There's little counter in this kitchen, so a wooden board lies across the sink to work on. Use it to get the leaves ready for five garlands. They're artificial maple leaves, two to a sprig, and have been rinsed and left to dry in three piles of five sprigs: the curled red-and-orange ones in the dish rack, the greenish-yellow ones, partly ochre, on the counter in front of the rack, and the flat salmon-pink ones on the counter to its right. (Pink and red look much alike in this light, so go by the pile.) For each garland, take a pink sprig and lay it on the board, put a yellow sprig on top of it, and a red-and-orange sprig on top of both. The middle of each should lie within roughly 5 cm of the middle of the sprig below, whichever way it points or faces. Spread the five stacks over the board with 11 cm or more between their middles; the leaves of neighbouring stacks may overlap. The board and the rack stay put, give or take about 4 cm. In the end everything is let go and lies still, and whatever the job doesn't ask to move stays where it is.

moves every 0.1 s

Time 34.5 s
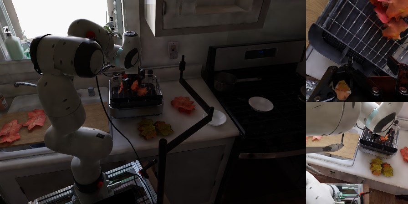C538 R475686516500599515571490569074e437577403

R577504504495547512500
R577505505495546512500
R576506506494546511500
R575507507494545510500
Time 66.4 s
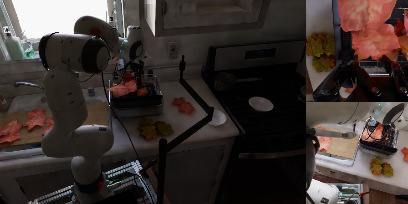C538 R476684521500600506477495597053e439578411

R427504508497461496490
R428506509497462496490
R428508509497462496490
R429510509497462496490
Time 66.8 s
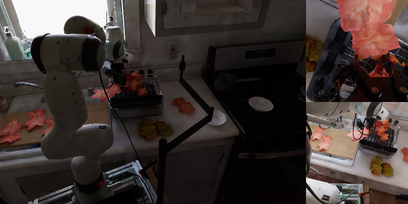C538 R450687523499600503440498580053e435578410

R429512510497461496490
R431514512498462497490
R432517514498462497490
R433522515499463498490
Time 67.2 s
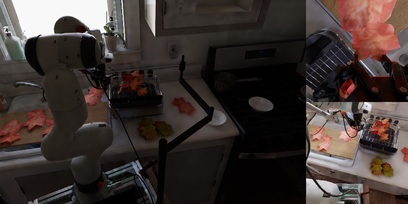C538 R428690523500600501415500553053e432578412

R432525517499464498490
R433529518499467499490
R433531519499470499490
R437535520499476500490
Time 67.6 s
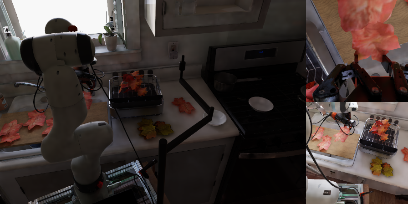C538 R402698523501600501401501514053e425580418

R441539520500481500490
R451544520500487500490
R459548519500491500490
R473546518499495500490
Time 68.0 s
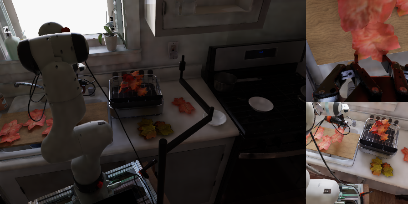C538 R387710524501600501400501497053e418584425

R484543518
R493536518
R497529517
R499522516
